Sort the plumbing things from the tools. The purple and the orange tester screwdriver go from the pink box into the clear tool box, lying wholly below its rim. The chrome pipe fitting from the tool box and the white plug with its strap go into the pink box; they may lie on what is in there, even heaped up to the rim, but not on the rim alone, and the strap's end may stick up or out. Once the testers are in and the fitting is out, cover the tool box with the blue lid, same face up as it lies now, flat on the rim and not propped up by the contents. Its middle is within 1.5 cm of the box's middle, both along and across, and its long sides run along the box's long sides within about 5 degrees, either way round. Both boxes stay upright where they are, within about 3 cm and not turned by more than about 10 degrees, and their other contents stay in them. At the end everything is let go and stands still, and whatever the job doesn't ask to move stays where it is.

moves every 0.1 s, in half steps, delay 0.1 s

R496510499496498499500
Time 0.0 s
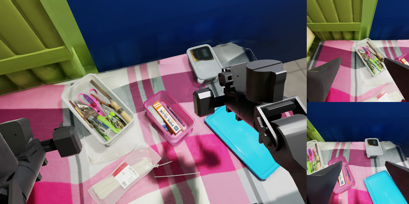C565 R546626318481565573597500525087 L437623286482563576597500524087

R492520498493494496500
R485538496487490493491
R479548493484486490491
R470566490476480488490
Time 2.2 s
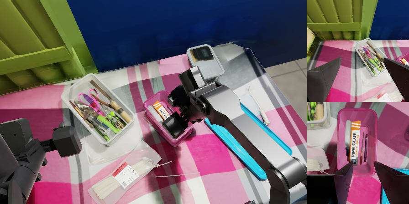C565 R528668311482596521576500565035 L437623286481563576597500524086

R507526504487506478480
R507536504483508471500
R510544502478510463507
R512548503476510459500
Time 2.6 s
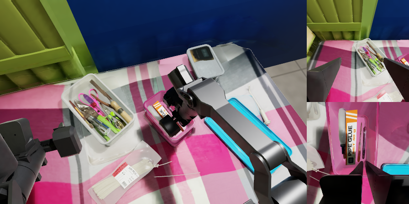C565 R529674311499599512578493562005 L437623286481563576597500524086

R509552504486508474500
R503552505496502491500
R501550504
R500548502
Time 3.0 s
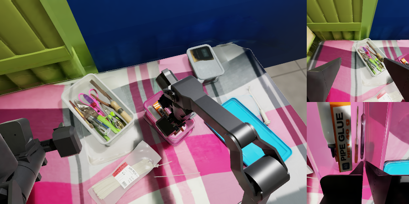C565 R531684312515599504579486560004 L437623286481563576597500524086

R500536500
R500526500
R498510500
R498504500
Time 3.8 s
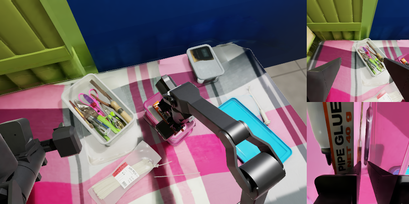C565 R530691311514599503579487560017 L437623286481563576597500524086

R497498497500500500509
hold
hold
hold
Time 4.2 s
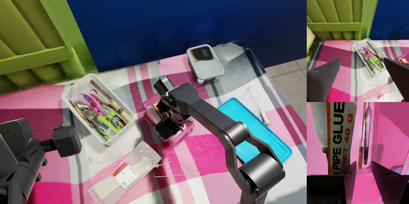C565 R529690310514599503579487560029 L437623286481563576597500524086

hold
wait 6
R500500500500500500495
R500500500500500500495
hold
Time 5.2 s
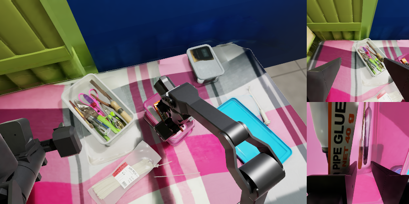C565 R529690310514599503579487560024 L437623286481563576597500524086

hold
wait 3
R498502501500500502500
R501506502501500504500
R501508502
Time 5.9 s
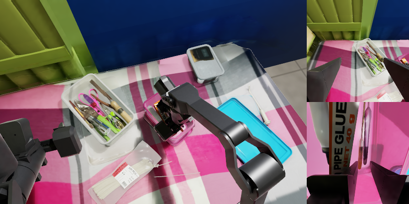C565 R530690310514599503579487560024 L437623286481563576597500524086

R502510500
R500508500
R500506498
R500506498
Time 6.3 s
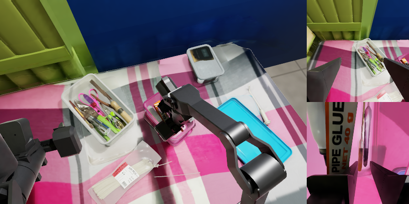C565 R530692311512599504579488560024 L437623286481563576597500524086

R500508498
R503510495
R503512495
R503512495
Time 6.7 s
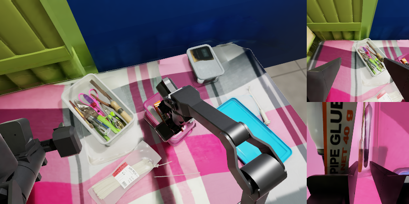C565 R530693310512599504579488560024 L437623286481563576597500524086

R501510496
R503512495
R503512495
R505512495
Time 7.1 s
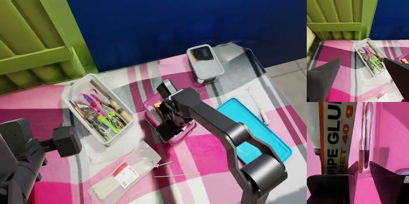C565 R530694310512599505579488560023 L437623286481563576597500524086

R503512495
R500500500500500500500
R500500500
hold
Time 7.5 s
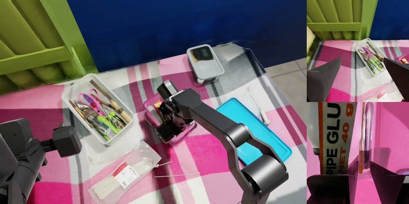C565 R530695310511599505579488560023 L437623286481563576597500524086

hold
hold
R500504500500502506500
R498506500501504513500
R499506498501506513495
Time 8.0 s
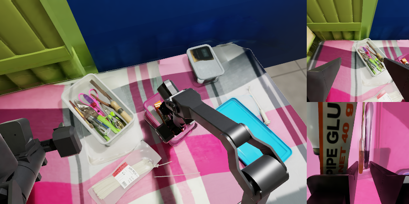C565 R530695310509599506580489559023 L437623286481563576597500524086

R497506497501506513495
R499506498500504508480
R502504499500502502483
R500504498500500500486
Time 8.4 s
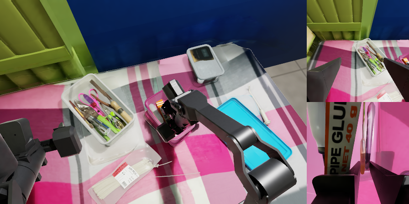C565 R529695310502600506583495556015 L437623286481563576597500524086

R500504498500500500487
R503504497498500500487
R503504497
R502504499
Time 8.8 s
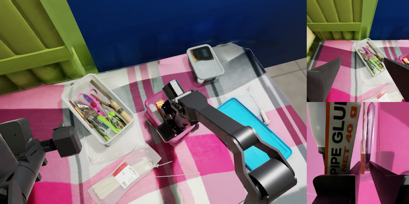C565 R529695310502600507583495556014 L437623286481563576597500524086

R500506498
R500504498
R500504498
R503506497
R503506497
R501504496
R500494498500506500490
R498484500500512500490
R498464500500508500490
R500444502
R500422500
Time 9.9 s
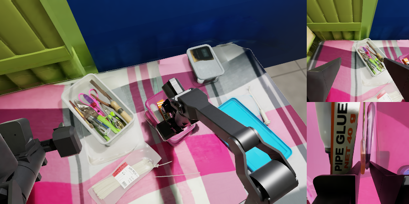C565 R529690310502600506586495552014 L437623286481563576597500524086

R500410498
R485398500
R471394499501498502490
R429428502504494509490
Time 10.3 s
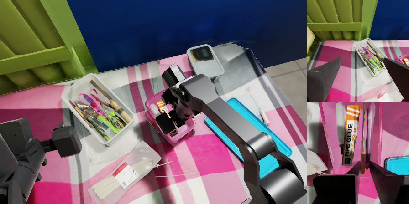C565 R528672310502600507585495552014 L437623286481563576597500524086

R399470507505490514490
R380498508506490516490
R382504511507490514490
R382506509507490514490
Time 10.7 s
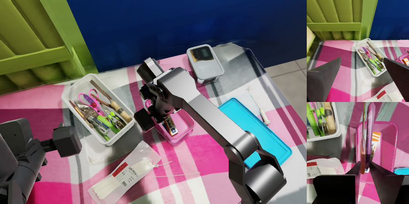C565 R508666311494599510582499557014 L437623286482563576597500524086

R380504510507490514490
R380504508507490514490
R384504509507490514490
R399514509505492512490
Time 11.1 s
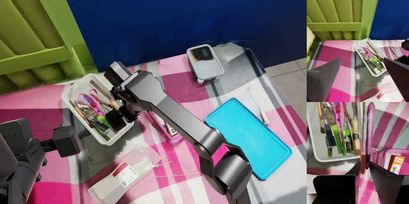C565 R484668313484598514578504563014 L437623286482563575597500524086

R413522509506492510490
R447546507498496500490
R472562503492498492490
R491562504492500490490
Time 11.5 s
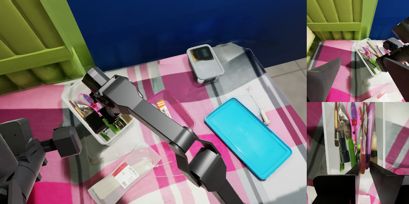C565 R469675314480597514575506566014 L437623286482563575597500524086

R496560501492500492490
R498542501495500495490
R498530500
R500520502
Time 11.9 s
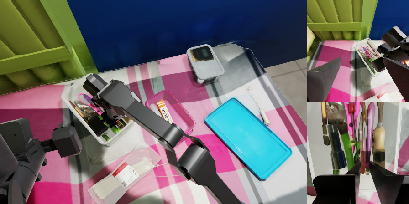C565 R469686314486599509575505566014 L437623286482563575597500524086

R500518500
R498510500
R498504500
hold
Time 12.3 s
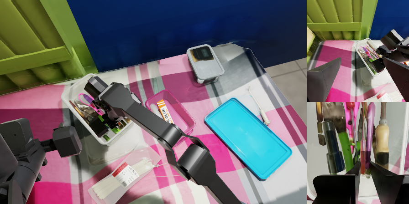C565 R469689314486599509575505566014 L437623286482563575597500524086

hold
hold
hold
R500502498500500500514
R500502500500500500510
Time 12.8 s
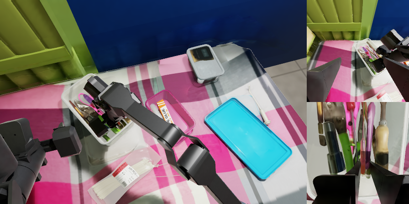C565 R469689314486599509575505566014 L437622286481563576597500524086

R500500498500500500509
R500496502
hold
hold
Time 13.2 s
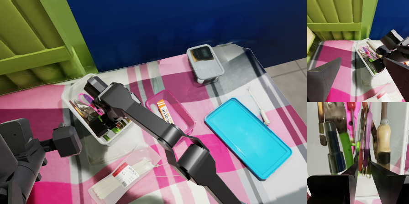C565 R469689314485598509575505566023 L437622286481563576597500524086

hold
hold
R500490498
R502480499501500502500
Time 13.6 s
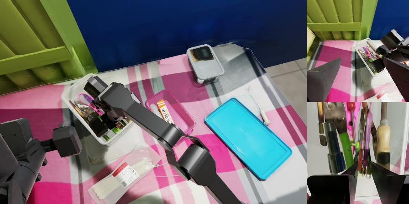C565 R469688314485598509575505566023 L437623286482563576597500524086

R500460500505500505500
R500450498506500508500
R507432498510500511500
R511420497511500513500
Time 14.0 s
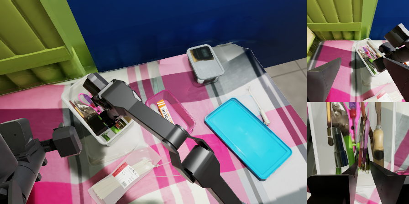C565 R469680314482597512575506566023 L437623286482563576597500524086

R549428502508504508500
R580438504505506505500
R612474508500508500500
R626498510499508498500
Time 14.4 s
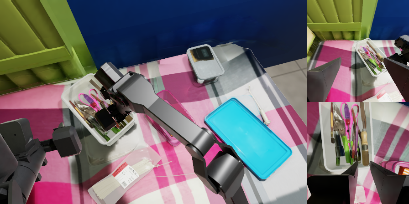C565 R480667315477596518577507563023 L437623286482563576597500524086

R632512509497508495506
R630514509497510495506
R629510511497510495505
R632510509497510495500
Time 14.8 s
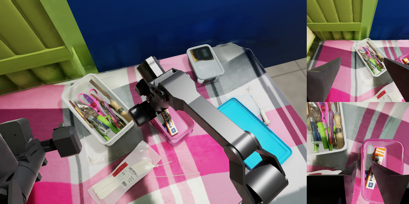C565 R506668317480596518581506558029 L437623286482563576597500524086

R630510509497508495500
R632512509497508495500
R632508509497508495500 L503508505499496498500
R630510507496510493500 L508518510495494497500
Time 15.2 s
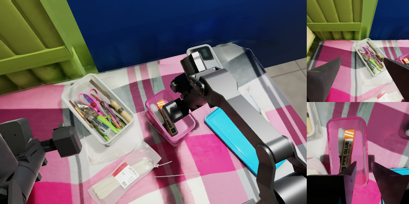C565 R533669319484597517585505552029 L437623287482563575597500524086

R630510507496510493506 L512534518491488494493
R632510509497510495506 L515542522487484493493
R632508507497508495500 L521558530484478490489
R632506507497508495500 L526568536482476489500
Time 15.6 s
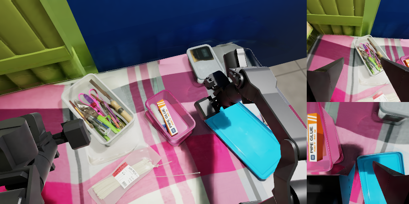C565 R559671321488598515589504546035 L440630290478569569595498532075

R632506509497510495500 L533580541479470486487
R629506511497510495500 L536590546475468483495
R622506509497508495505 L539590549475466483486
R617504510497508495505 L537590549475466483500
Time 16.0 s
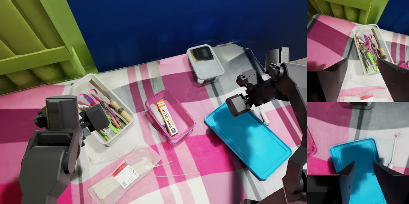C565 R585672323491599514592502540036 L447647298473581552585496552058

R599504507497506495500 L532580543479470486488
R589504506499506498500 L531574539481474487500
R565504504499504498500 L523556531484478490492
R550502505 L520546526486482490500
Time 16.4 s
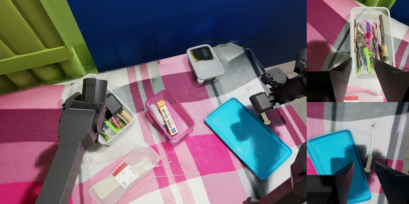C565 R605673325494599513593501536040 L454663306472590533573498568043

R536502503499502498500 L514530518491488494495
R532502502 L509522513495492497500
R518500501 L504510507
R504502501
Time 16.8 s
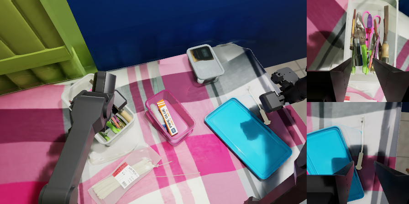C565 R612673325495599513594500534040 L456669309473593525567500574040

hold
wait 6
R500506498494504499486 L499510498498498500500
R501516494488506497486 L499518498499498498500
R502530490481508495500 L498532493497496495500
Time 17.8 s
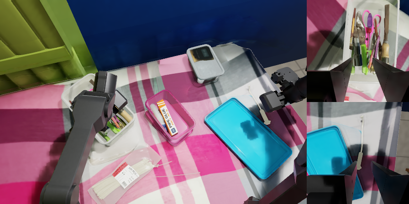C565 R612674325496599510594500533026 L457670309473593524567500575040

R502538486473510493500 L496544491495492495500
R501550482465514493500 L495548488495490495500
R504556478461518490500 L494546490495492495500
R503550480465516491500 L496534493497494495500
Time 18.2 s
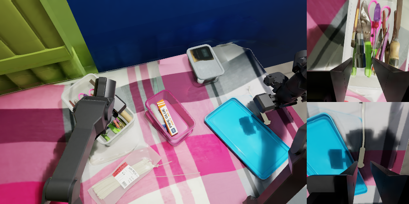C565 R612683322501599490596502526025 L456679307475595520563500578040

R502542484469512492500 L497522495
R501530490479508495500 L499510498
R501518494486506497500
R501508496494504499500
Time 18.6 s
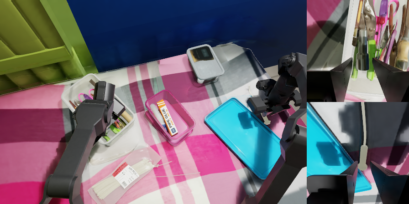C565 R613690319505596472598500519025 L455683306476595519561500579040

hold
hold
hold
hold
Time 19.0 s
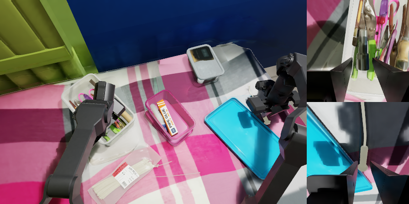C565 R613691319505595470598500518025 L455683306476595519561500579040

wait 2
R500504500 L502502500
R500508498 L500504500498502500500
R503510497500502500500 L500508500498504500500
R503508497 L504508501500506500500
R502508499 L502510500
R500510500 L500508500
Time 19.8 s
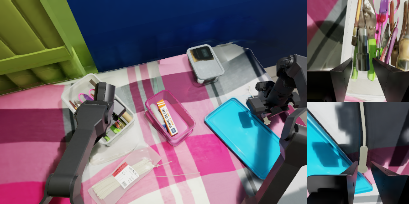C565 R613693318505595470599500517025 L455684306476595519563500578040

R499510498 L500508500
R502510499 L500510500
R502508500 L500506500
R500506502 L502506500
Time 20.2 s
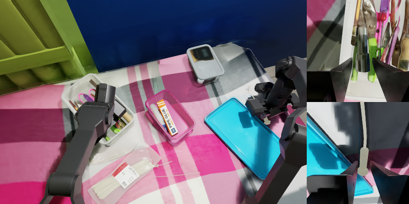C565 R613694318505595470599500517025 L456686306476595519563500578040

R500508500 L500506500
R500510500 L500510500
R500510500 L502508500
R500506500 L502506500
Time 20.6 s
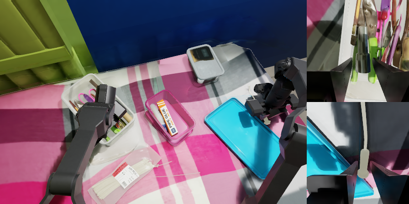C565 R613696318505595470599500517025 L456687306476595519563500578040

R500508500 L502506500
R500500500 L500500500
R500500500
hold
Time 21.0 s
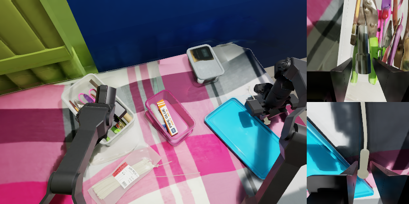C565 R613696318505595470599500517025 L456688306476595519563500578040

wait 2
L498504501
L501506504
L501508502
L500508500
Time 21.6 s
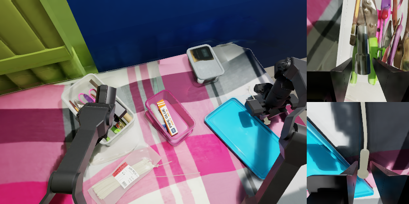C565 R613696318505595469599500517025 L456688306476595519563500578040

L499510498
L500500500
L500500500
hold
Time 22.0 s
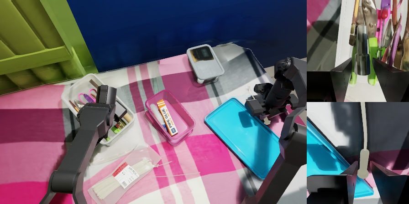C565 R613696318505595469599500517025 L456689307476595520563500578040

L500504498
hold
R500502500500500500475 L500504498500500500460
R500500498500500500475 L500502500500500500460
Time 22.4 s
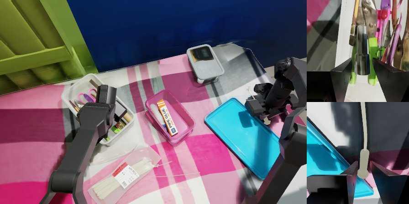C565 R613696318505595470599500517019 L456689307476595520563500578034

R498500500500500500487 L500502498500500500472
R498502500500500500489 L500500500500500500473
R498502500500500500489 L500500500500500500473
R500500500500500500489 L502500500500500500473
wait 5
R498490500 L500490500
R498480500502500499490 L498482500
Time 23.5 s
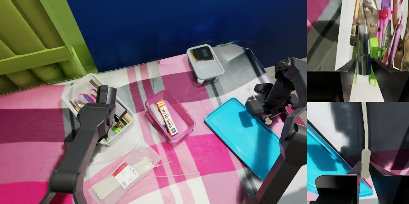C565 R614696318506595470599499517012 L456689307476595519563500578027

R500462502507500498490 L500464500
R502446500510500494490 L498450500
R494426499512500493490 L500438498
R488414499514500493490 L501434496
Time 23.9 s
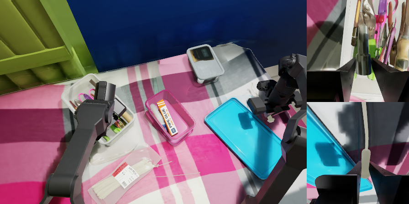C565 R613688318507596474599498516012 L456682306476595519563501578027

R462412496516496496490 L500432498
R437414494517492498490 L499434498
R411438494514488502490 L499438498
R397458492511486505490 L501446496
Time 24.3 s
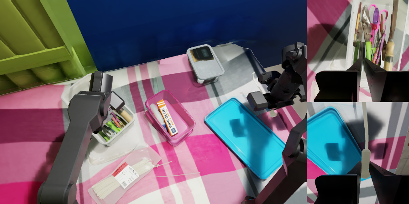C565 R604672318510598484598493520012 L456669306476595519563500578002

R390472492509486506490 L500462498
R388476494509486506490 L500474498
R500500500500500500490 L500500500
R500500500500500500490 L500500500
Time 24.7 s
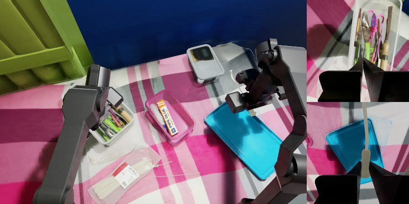C565 R584667316507599489596496527012 L456663306476595519563500578000

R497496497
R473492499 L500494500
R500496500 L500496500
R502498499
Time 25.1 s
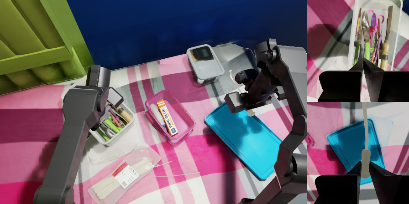C565 R585667316507599489596497527012 L456663306476595519563500578000

hold
hold
hold
hold
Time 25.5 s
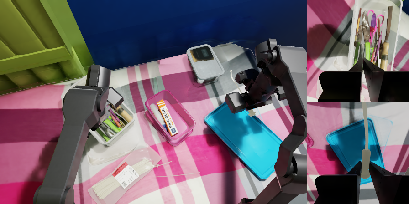C565 R585667316507599489596496527012 L456663306476595519563500578000

hold
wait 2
R490496499 L500510500499502498529
R480494497502498500490 L502522500499504496529
R464488497503494503490 L504538501500504492523
